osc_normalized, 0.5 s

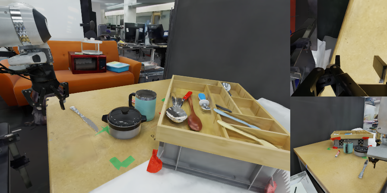R 326 204 53, 3 -25 -97, 99 13 0, 59. Camera 273 -358 354, 61 67 -43, 76 -64 7

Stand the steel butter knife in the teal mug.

[0.212, 0.075, 0.017, 0.000, 0.000, 0.000, -0.02]
